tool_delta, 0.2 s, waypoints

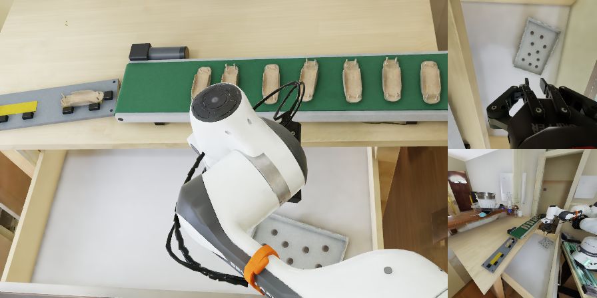R -101 860 376, 1 100 0, -8 0 -100, 32. Camera 848, -15 85 50, 98 17 0

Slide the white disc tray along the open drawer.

R518504498500499501499
